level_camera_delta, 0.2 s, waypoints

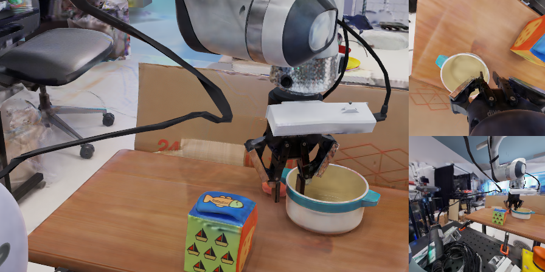R 127 420 712, 0 100 1, -99 0 -15, 34. Camera 467, 0 42 91, 100 0 0

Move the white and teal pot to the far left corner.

R500500500500500500466
